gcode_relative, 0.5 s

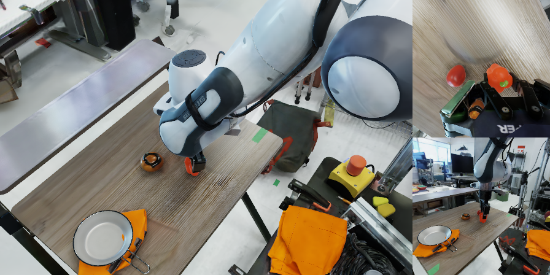R 612 -36 43, -1 0 -100, -81 59 1, 47. Camera 233 384 830, 40 -50 -77, -78 -63 0

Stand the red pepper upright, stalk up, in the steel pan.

G91 G1 X1.6 Y59.0 Z52.6 A0.0 B0.0 C0.0 S6.5
